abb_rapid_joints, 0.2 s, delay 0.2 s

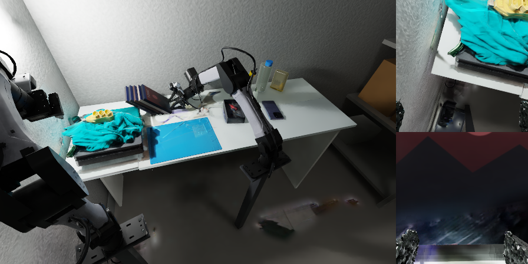R joints 6 146 109 -23 -56 -54, 537 -108 24, 19 85 -49, 97 -23 -2, 69. L joints 12 77 99 -84 6 10, 275 357 314, 48 1 -88, 1 -100 -1, 94. Camera -275 158 669, 62 -33 -72, -47 -88 0
T_ROB_R: MoveAbsJ [6.3,145.9,108.8,-23.0,-55.8,-54.1], vmax, fine, tool0;
T_ROB_R: g_MoveTo 69.5;
T_ROB_L: MoveAbsJ [12.4,76.6,99.4,-84.2,5.7,10.4], vmax, fine, tool0;
T_ROB_L: g_MoveTo 94.0;

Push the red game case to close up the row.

T_ROB_R: MoveAbsJ [6.1,146.6,108.9,-22.5,-55.4,-54.3], vmax, fine, tool0;
T_ROB_R: g_MoveTo 69.9;
T_ROB_L: MoveAbsJ [12.0,76.7,99.1,-83.7,6.0,9.9], vmax, fine, tool0;
